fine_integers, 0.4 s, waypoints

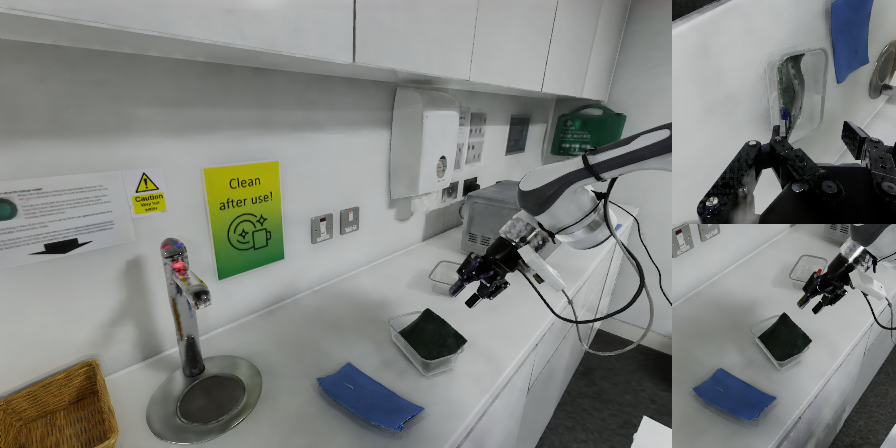R 481 20 144, 35 53 -77, 27 73 63, 61. Camera 144 650 537, 75 -59 -31, -62 -79 0
48142,1970,14414,5489,26894,9152,6055

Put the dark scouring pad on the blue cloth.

49150,-290,13899,4802,27060,8271,6079
